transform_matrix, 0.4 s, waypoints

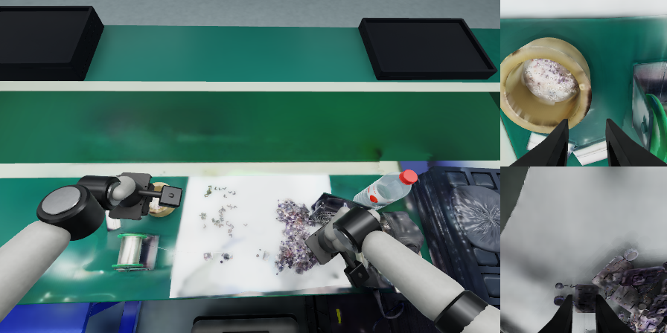R 446 -200 12, 0 -1 -100, -55 83 0, 16. L 537 247 101, 0 0 -100, -100 7 0, 26. Camera 377 3 666, 43 -3 -90, -2 -100 2
right matrix: -0.835 -0.551 -0.005 0.446 -0.551 0.835 -0.006 -0.200 0.007 -0.002 -1.000 0.012; gripper: 0.016
left matrix: -0.072 -0.997 -0.001 0.537 -0.997 0.072 0.001 0.247 -0.001 0.001 -1.000 0.101; gripper: 0.026

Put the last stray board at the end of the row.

right matrix: -0.835 -0.551 -0.001 0.447 -0.551 0.835 0.000 -0.198 0.001 0.000 -1.000 0.011; gripper: 0.007
left matrix: -0.072 -0.997 0.001 0.537 -0.997 0.072 0.001 0.247 -0.001 -0.001 -1.000 0.101; gripper: 0.025
